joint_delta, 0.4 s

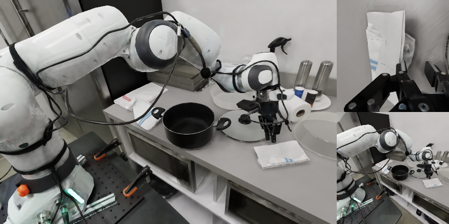R joints -8 76 -20 -55 -4 124 29, 670 -315 47, -21 -32 -92, 61 69 -38, 31. Camera 33 -464 609, 53 64 -56, 71 -69 -12

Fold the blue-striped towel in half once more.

R498499502503501494496499
